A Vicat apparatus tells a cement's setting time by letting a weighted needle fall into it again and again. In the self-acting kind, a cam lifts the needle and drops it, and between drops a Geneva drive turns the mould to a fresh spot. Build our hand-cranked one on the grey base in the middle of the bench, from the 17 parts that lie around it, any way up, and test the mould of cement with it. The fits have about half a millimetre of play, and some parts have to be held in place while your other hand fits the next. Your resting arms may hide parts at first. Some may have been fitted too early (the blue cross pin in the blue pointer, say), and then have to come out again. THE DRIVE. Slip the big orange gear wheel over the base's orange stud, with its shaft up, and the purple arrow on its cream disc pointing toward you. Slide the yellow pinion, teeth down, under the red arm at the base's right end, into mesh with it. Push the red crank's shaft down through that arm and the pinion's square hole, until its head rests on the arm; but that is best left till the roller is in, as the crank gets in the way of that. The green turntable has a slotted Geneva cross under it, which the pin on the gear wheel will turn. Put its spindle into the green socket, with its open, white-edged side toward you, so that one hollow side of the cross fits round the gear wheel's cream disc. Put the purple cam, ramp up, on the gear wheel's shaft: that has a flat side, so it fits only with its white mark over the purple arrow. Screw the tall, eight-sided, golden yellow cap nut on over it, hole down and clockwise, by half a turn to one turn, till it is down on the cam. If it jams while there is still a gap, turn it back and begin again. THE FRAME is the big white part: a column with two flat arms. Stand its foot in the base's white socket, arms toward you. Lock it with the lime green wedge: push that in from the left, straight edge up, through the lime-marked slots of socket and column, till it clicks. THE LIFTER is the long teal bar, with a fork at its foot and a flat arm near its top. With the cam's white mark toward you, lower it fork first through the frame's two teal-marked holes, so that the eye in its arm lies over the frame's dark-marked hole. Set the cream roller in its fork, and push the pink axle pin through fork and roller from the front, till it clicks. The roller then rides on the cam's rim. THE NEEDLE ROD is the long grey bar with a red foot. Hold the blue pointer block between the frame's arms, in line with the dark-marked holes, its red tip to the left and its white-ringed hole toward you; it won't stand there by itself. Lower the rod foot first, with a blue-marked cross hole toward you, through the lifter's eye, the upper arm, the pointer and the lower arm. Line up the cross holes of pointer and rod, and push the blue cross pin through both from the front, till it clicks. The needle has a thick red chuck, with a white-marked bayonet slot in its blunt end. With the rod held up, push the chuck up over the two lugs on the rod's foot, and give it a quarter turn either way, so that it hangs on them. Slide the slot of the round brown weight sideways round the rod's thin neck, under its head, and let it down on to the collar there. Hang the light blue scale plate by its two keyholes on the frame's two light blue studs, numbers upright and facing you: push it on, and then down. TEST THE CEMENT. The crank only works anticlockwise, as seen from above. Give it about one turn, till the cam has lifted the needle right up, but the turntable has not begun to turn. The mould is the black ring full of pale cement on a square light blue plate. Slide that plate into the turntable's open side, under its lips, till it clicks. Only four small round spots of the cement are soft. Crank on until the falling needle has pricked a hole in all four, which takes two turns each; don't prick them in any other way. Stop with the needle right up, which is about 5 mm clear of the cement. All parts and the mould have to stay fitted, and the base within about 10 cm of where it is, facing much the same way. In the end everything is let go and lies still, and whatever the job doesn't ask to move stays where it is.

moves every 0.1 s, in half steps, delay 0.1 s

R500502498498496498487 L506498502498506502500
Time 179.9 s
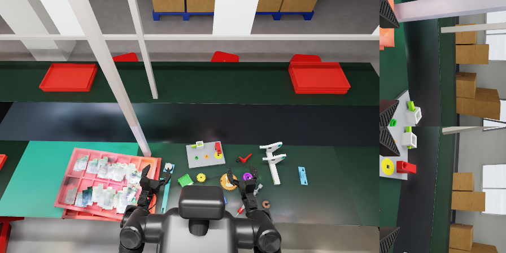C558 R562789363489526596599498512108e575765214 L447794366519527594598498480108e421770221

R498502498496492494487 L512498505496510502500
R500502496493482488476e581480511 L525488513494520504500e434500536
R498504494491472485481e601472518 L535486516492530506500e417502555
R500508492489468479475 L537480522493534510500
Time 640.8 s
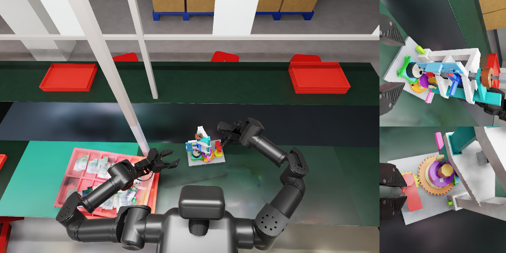C558 R543804401466594505516500599016e605728323 L471789375566553553562501422062e371740279

R490500505
R492500502
hold
hold
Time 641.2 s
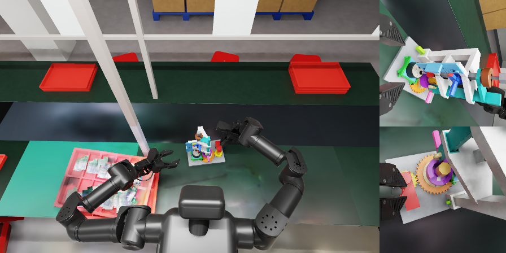C558 R542804402466594505516500599016e604728324 L471789375566553553562501422062e371740279

hold
R496500500
R492500504
R486500505
R480500505
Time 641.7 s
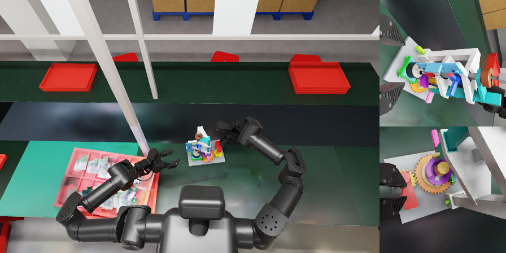C558 R541804403466594505516500599016e603728325 L471789375566553553562501422062e371740279

R476500503
R474500500
R476500495
R475500491
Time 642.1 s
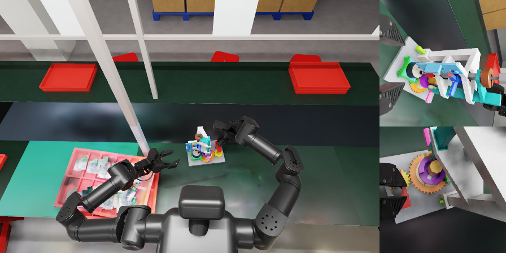C558 R538804403467594505516500599016e601728326 L471789375566553553562501422062e371740279

R477500487
R477500483
R481500479
R482500475
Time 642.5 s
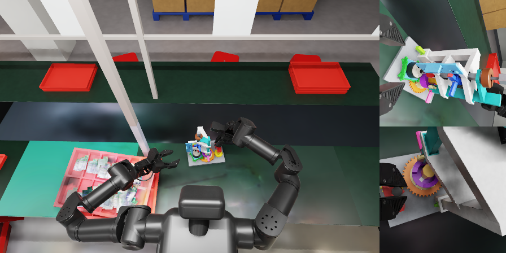C558 R533804401467594506516500599016e600729327 L471789375566553553562501422062e371740279

R490500475
R495500476
R499500476
R503500476
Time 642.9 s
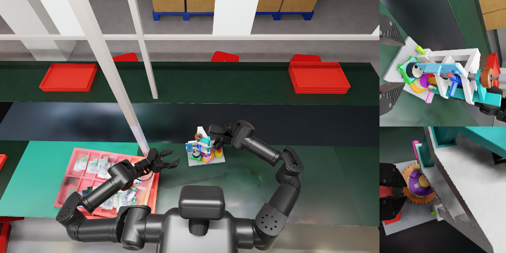C558 R531804397467594505515500599016e601729325 L471789375566553553562501422062e371740279

R507500476
R511500475
R515500479
R517500481
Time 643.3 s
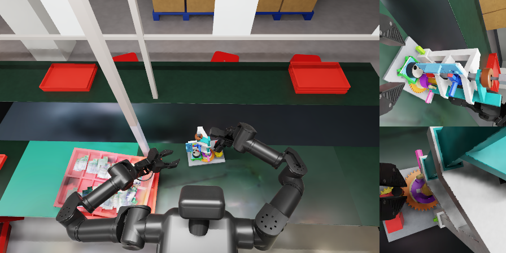C558 R532804393467594505515500599016e604729323 L471789375566553553562501422062e371740279

R521500485
R523500487
R525500490
R526500494
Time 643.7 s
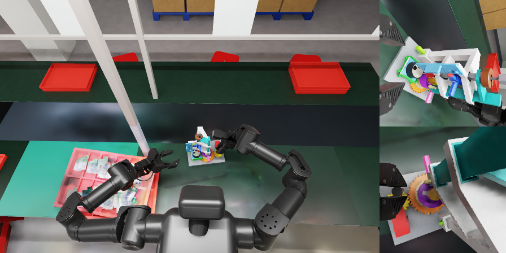C558 R536804390466594505515500599016e608729320 L471789375566553553562501422062e371740279

R526500498
R528500502
R528500506
R529500510
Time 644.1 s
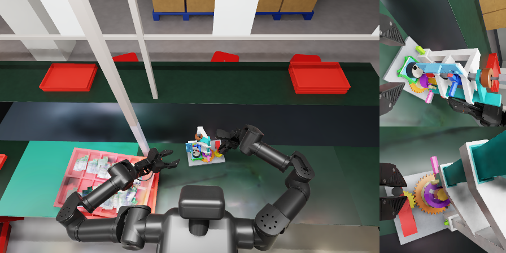C558 R539804389466594505514500599016e610728319 L471789375566553553562501422062e371740279

R527500516
R527500520
R525500525
R522500529
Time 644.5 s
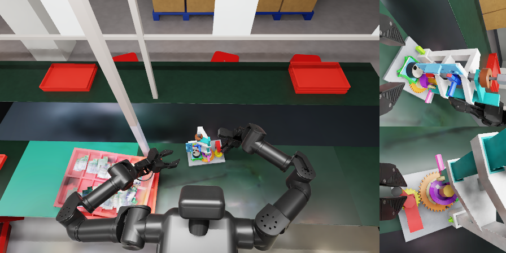C558 R543804391466594504514501599016e610728318 L471789375566553553562501422062e371740279

R512500527
R506500526
R501500524e487490515
R497500524e487490515
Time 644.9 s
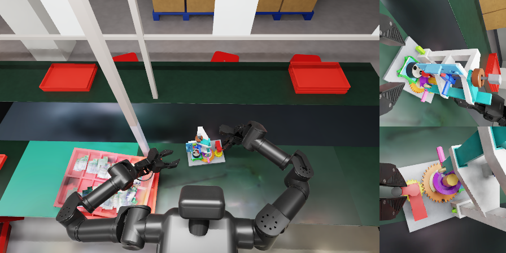C558 R545804396466594505515501599016e609728320 L471789375566553553562501422062e371740279

R493500522
R489500521
R487500517
R485500515
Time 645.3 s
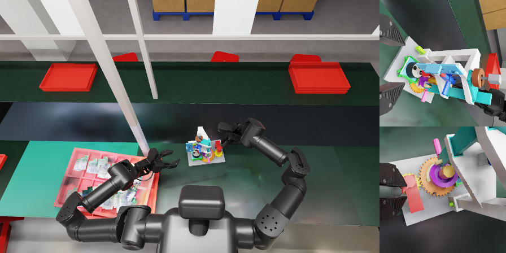C558 R543804401466594505515500599016e605727323 L471789375566553553562501422062e371740279

R481500513
R479500509
R478500505
R478500501
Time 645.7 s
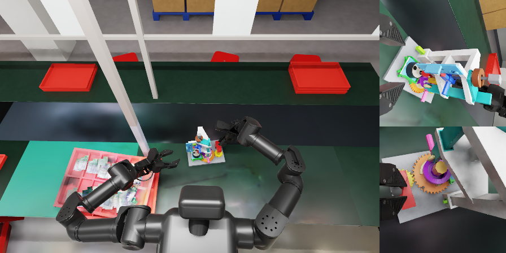C558 R540804403466594505515500599016e602727326 L471789375566553553562501422062e371740279

R478500497
R476500493
R475500489
R475500485
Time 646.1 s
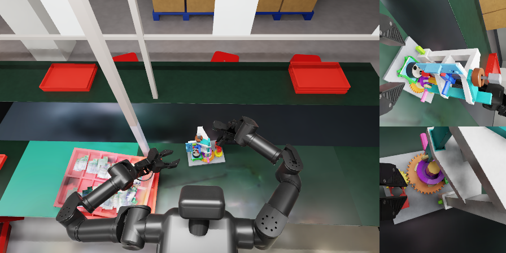C558 R536804403467594506516500599016e600727327 L471789375566553553562501422062e371740279

R475500479
R472500474
R478500471
R486500471
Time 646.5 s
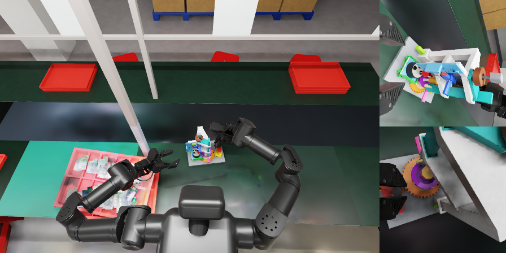C558 R533804401467594506516499599016e600728327 L471789375566553553562501422062e371740279

R494500474
R498500472
R504500474
R508500473
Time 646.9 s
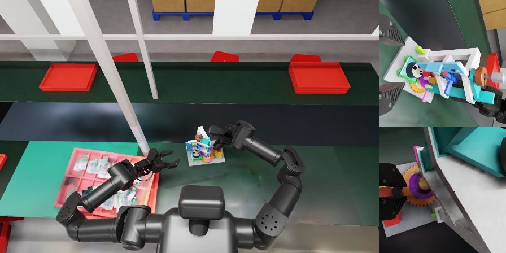C558 R531804396467594506515499599016e602728325 L471789375566553553562501422062e371740279

R513500477
R515500479
R519500481
R521500483
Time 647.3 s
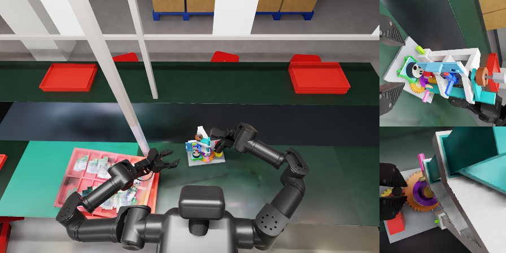C558 R533804391467594505515500599016e606728323 L471789375566553553562501422062e371740279

R523500489
R526500492
R528500494
R530500498
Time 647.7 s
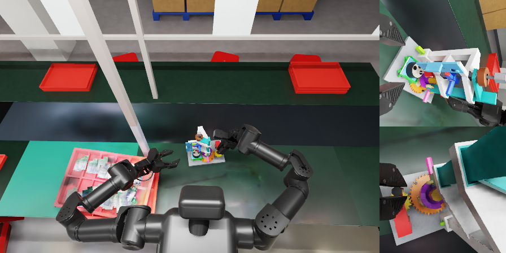C558 R537804389466594505515500599016e609728320 L471789375566553553562501422062e371740279

R528500504
R529500508
R531500512
R531500518
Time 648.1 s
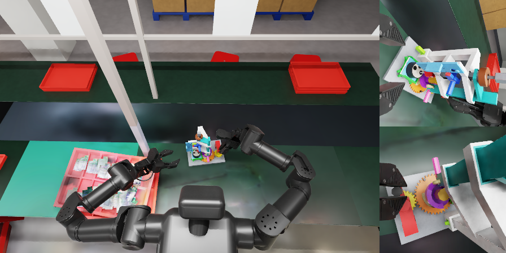C558 R540804389466594504514501599016e610727319 L471789375566553553562501422062e371740279

R531500524e502486502
R530500528e498486504
R528500536504504496490
R520500535504504496490
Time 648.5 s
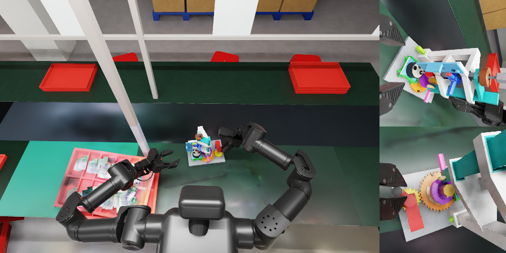C558 R544804392466594503514502599016e610725319 L471789375566553553562501422062e371740279

R508500532
R502500528
R496500526
R491500523
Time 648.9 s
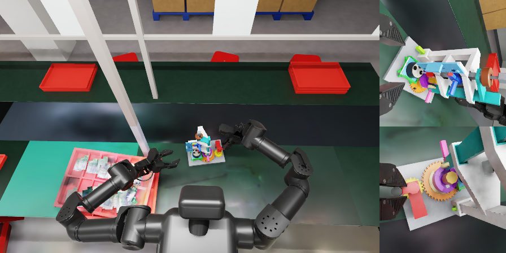C558 R545804398467594505516501599016e608725321 L471789375566553553562501422062e371740279

R493500514
R493500510
R491500511
R489500511
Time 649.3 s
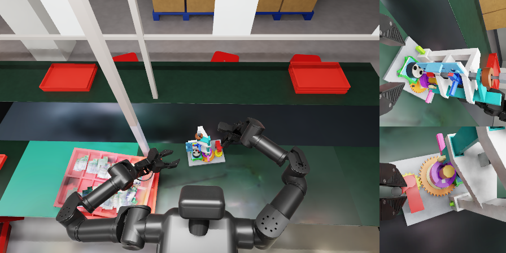C558 R544804401467594505516500599016e605725323 L471789375566553553562501422062e371740279

R492500506
R492500504
R490500505
R492500502
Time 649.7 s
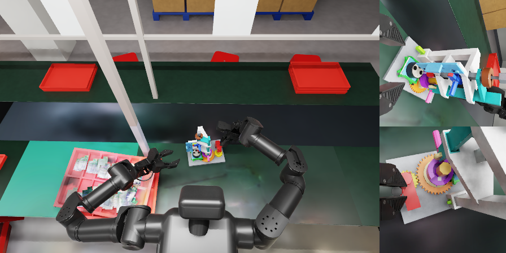C558 R542804402467594505516500599016e604725325 L471789375566553553562501422062e371740279

hold
hold
hold
R496500502
R492500504500498502490
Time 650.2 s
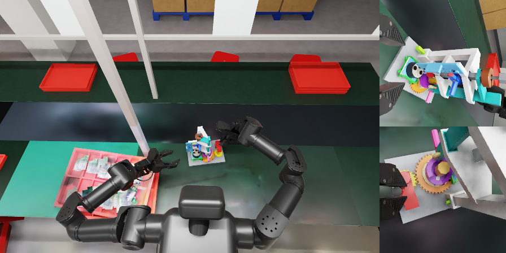C558 R541804403467594505516500599016e603726325 L471789375566553553562501422062e371740279

R486500505
R480500503
R476500501
R476500497
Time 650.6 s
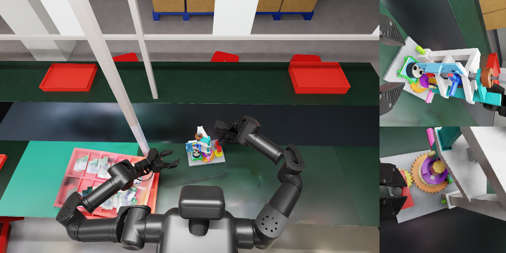C558 R539804403467594505515500599016e601726326 L471789375566553553562501422062e371740279

R478500493
R477500489
R477500485
R479500481
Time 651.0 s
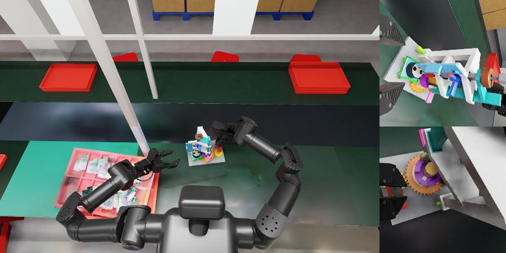C558 R535804402467594506515500599016e600726327 L471789375566553553562501422062e371740279

R483500479
R489500477
R493500476
R496500474
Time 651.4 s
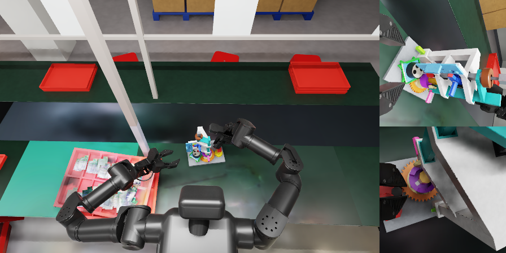C558 R532804399467594505515500599016e601727327 L471789375566553553562501422062e371740279

R503500476
R505500476
R509500477
R513500477
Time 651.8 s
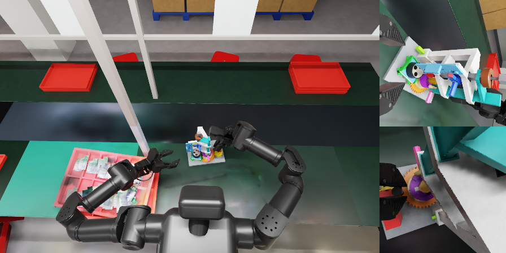C558 R532804394467594505514500599016e603727325 L471789375566553553562501422062e371740279

R517500479
R519500483
R521498487
R523498489
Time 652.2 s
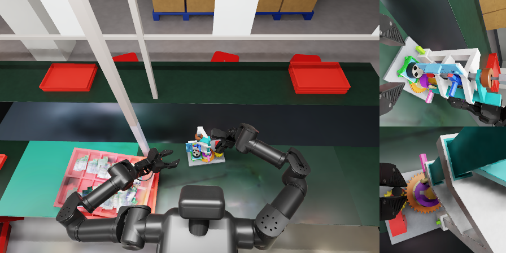C558 R534804391466594505514500599016e607727322 L471789375566553553562501422062e371740279

R526500492
R526500496
R528500500
R528500504
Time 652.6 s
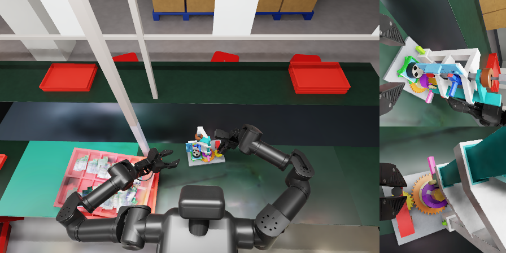C558 R538804389466594505514500599016e610726320 L471789375566553553562501422062e371740279

R529500510
R529500514
R529500518
R529500524
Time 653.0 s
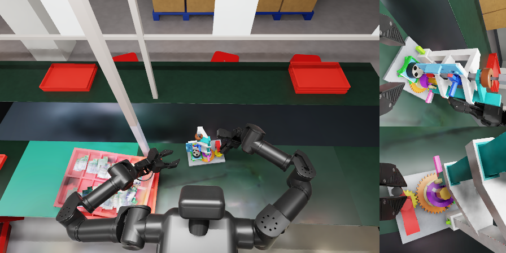C558 R541804390465594503513501599016e611726319 L471789375566553553562501422062e371740279

R528500530
R522500533
R510500527
R504498526e487490515
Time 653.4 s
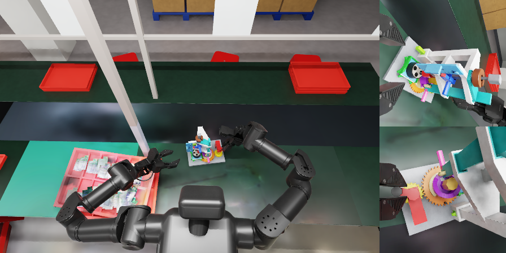C558 R545804395466594504515501599016e610725320 L471789375566553553562501422062e371740279

R499498524e485490515
R495498524
R491498523
R489498521
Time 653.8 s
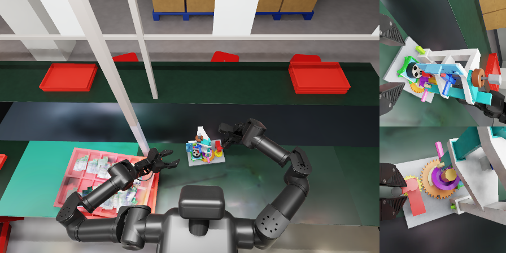C558 R545804399466594505515500599016e607724322 L471789375566553553562501422062e371740279

R485498517
R483498515
R481498511
R479498509
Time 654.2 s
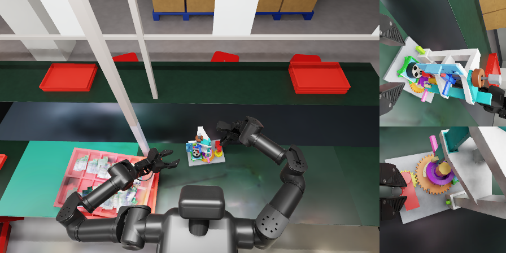C558 R542804402466594505515500599016e604725325 L471789375566553553562501422062e371740279

R476498505
R476500501
R478500495
R478498493
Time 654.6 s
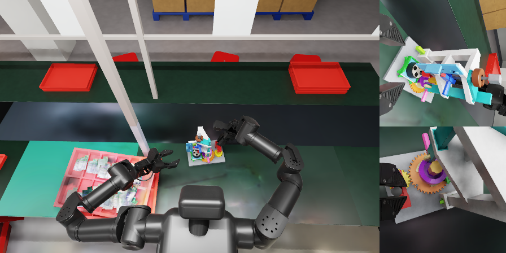C558 R538804403467594505515500599016e601725327 L471789375566553553562501422062e371740279

R475498487
R475500483
R475500477
R478500475
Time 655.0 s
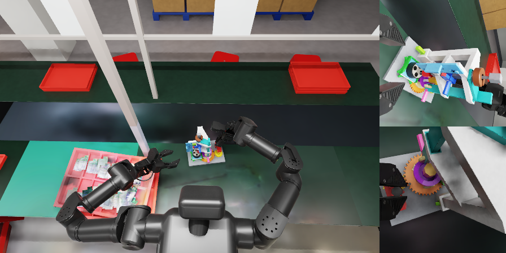C558 R534804402467594506516499599016e600725327 L471789375566553553562501422062e371740279

R484500473
R492498474
R496498472
R502500474
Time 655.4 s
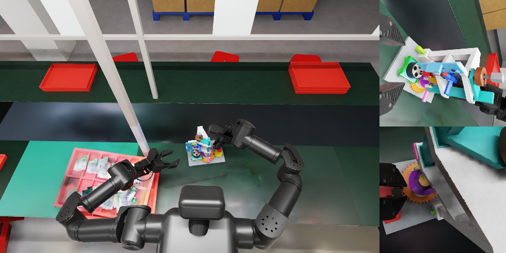C558 R531804398467594506515499599016e601726327 L471789375566553553562501422062e371740279

R507500476
R509498475
R513498479
R517498481
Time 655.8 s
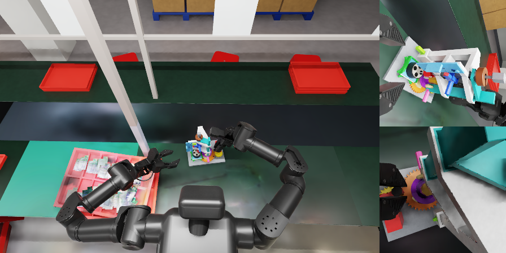C558 R532804393467594505514500599016e604726324 L471789375566553553562501422062e371740279

R519498483
R521498487
R523498491
R526500492
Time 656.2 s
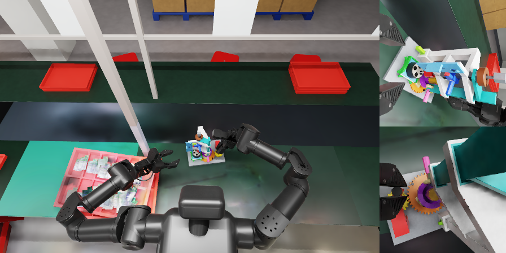C558 R535804390466594505514500599016e607725322 L471789375566553553562501422062e371740279

R528500498
R530500500
R530500506
R531500510e508486496
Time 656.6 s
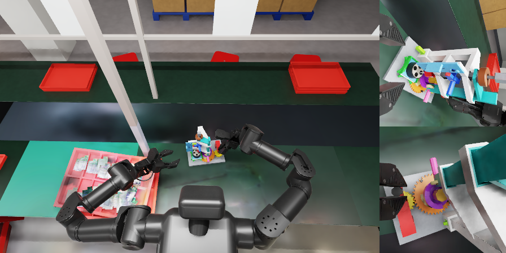C558 R539804389466594505514500599016e610725319 L471789375566553553562501422062e371740279

R529498516e504486500
R535498522
R532500526
R530500532504504496490
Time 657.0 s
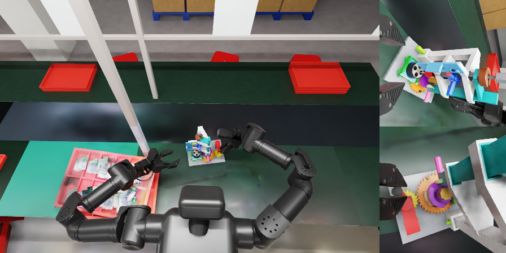C558 R542804390465594503512502599016e610723319 L471789375566553553562501422062e371740279

R526500537504504496490
R516500537
R506500534
R500498528
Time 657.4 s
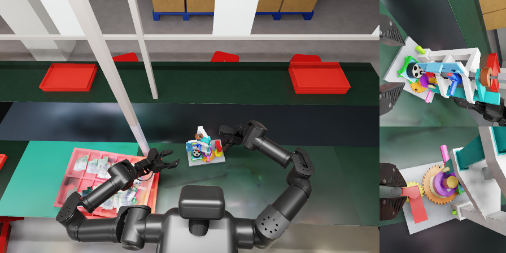C558 R545804396467594504514501599016e609723321 L471789375566553553562501422062e371740279

R493498524
R489498521
R491498515
R491498511
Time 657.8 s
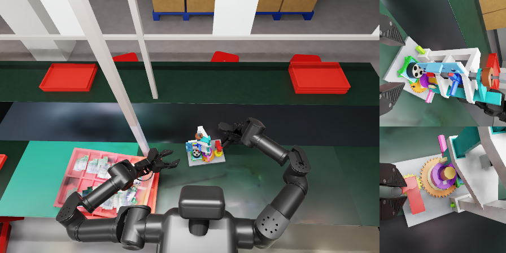C558 R545804400467594505515500599016e606723323 L471789375566553553562501422062e371740279

R488498509
R486498509
R490498507
R490498505
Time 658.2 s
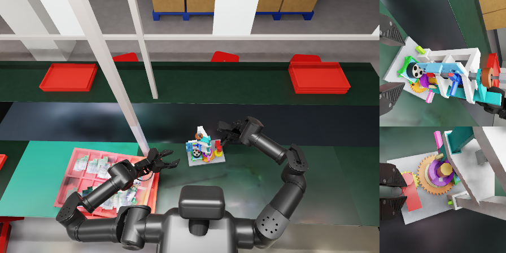C558 R543804402467594505515500599016e604723325 L471789375566553553562501422062e371740279

R488498505
R490498503
R494498500
hold
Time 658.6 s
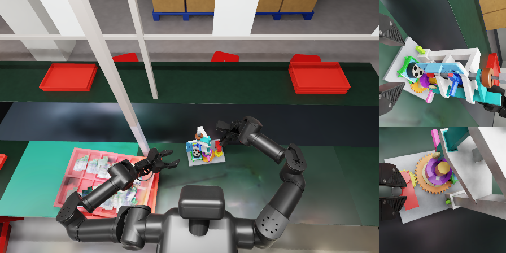C558 R542804403467594505515500599016e603723326 L471789375566553553562501422062e371740279

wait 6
R498500498500500502516
R498500498500500500516
R500500500500500500514
R508500506502502500506
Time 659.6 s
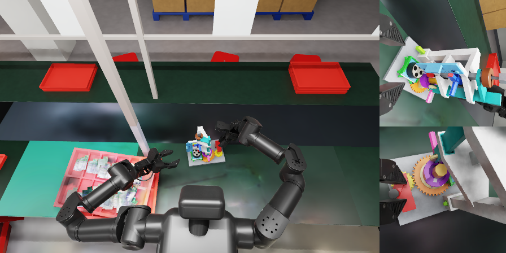C558 R540804402466594504514501599027e603724326 L471789375566553553562501422062e371740279

R508500506
R506500504
hold
hold
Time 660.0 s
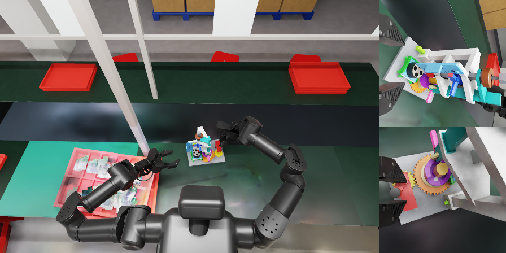C558 R541804403466594505515500599030e603723325 L471789375566553553562501422062e371740279

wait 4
R504492500
R506484500
R514462499
R518446497
R538430500
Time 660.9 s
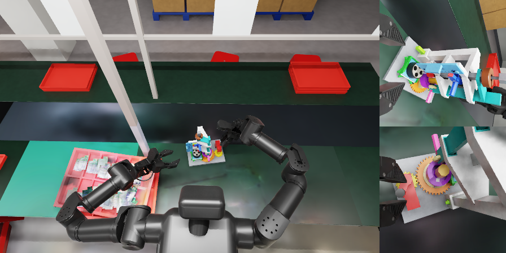C558 R543800402467594505515500599030e605721324 L471789375566553553562501422062e371740279

R554422499
R540450504
R512482505
hold
